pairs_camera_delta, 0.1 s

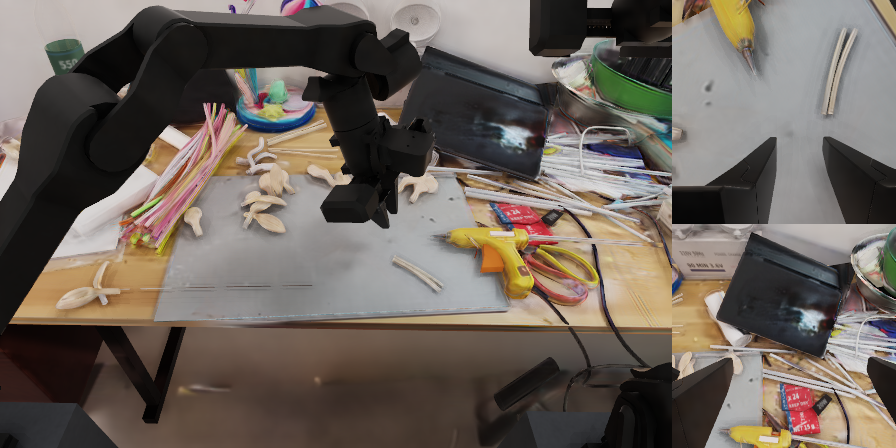R 277 -192 468, -1 -4 100, 100 0 1, 86. L 71 -14 588, 34 77 54, -43 64 -64, 28. Camera 456, 2 -72 -69

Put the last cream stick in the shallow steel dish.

R: position x=+0 y=+0 z=+0 rotation rx=+0.1 ry=+0.0 rz=+0.0 | L: position x=+27 y=+36 z=-25 rotation rx=-0.5 ry=+8.5 rz=+7.0 grip=+1
